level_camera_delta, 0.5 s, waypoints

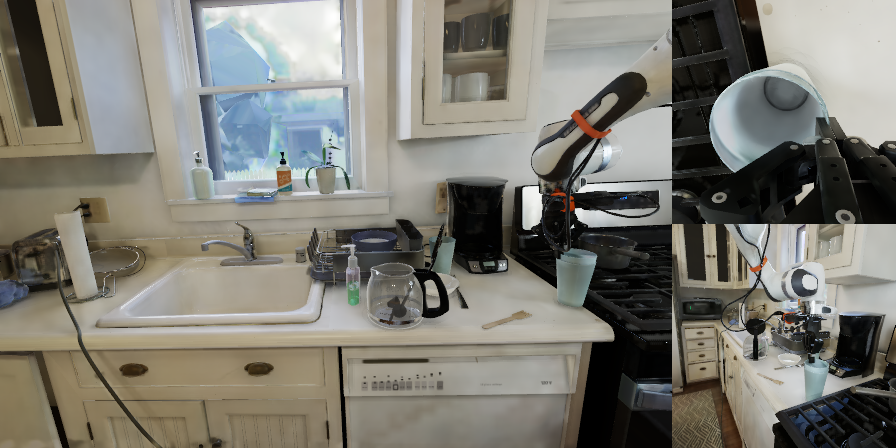R 595 310 848, 12 99 -2, -97 12 21, 3. Camera 453, -1 23 97, 100 4 0

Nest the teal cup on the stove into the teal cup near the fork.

R500500498500500500525
